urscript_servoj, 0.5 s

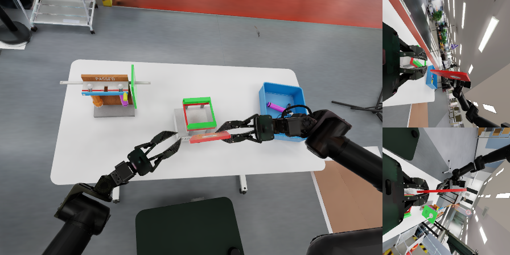R joints -28 -57 50 -103 -24 -19 44, 387 -36 260, 7 95 -30, 91 6 40, 8. L joints -1 50 -36 -91 29 -39 -27, 402 97 223, 48 -88 4, -85 -48 -22, 19. Camera 176 188 850, 37 -21 -91, -16 -97 16
servoj([-0.4899, -0.9921, 0.8667, -1.7914, -0.4198, -0.3367, 0.7643]) # right
rq_move(233) # right
servoj([-0.0160, 0.8767, -0.6305, -1.5890, 0.5082, -0.6731, -0.4741]) # left
rq_move(203) # left

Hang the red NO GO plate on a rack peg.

servoj([-0.5034, -0.9206, 0.8465, -1.7056, -0.4716, -0.3594, 0.8815]) # right
rq_move(255) # right
servoj([-0.1890, 0.8016, -0.6804, -1.3988, 0.5903, -0.7915, -0.8249]) # left
rq_move(202) # left
